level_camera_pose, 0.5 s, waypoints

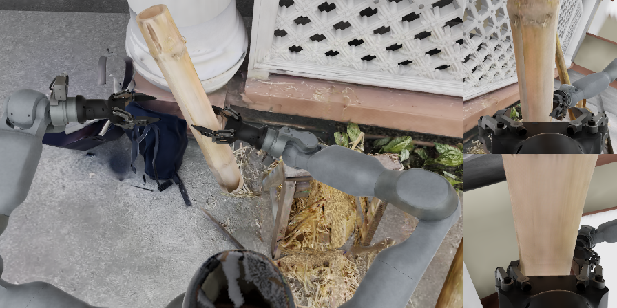R -79 851 562, -95 -14 29, -25 -22 -94, 76. L -182 792 547, 96 22 18, 25 -35 -90, 97. Camera 1551, 1 89 46, 100 -1 0
R480713391405486529475478406076 L454698387596522518525465410097

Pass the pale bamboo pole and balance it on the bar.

R480710391405484528475479405036
